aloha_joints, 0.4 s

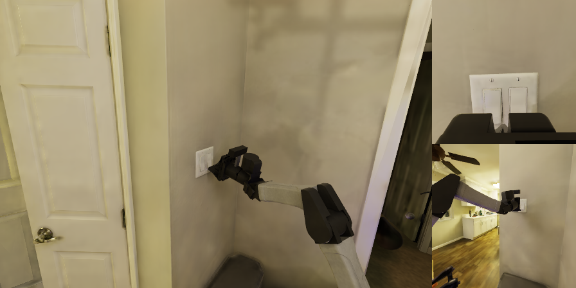R joints -5 125 107 30 -20 5, 662 10 306, 94 27 18, 28 -96 -2, 0. Camera -40 478 634, 79 -56 -25, -57 -82 3
[-0.080, 2.184, 1.861, 0.520, -0.355, 0.086, 0.00]

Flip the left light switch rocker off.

[-0.033, 2.180, 1.860, 0.520, -0.300, 0.068, 0.00]
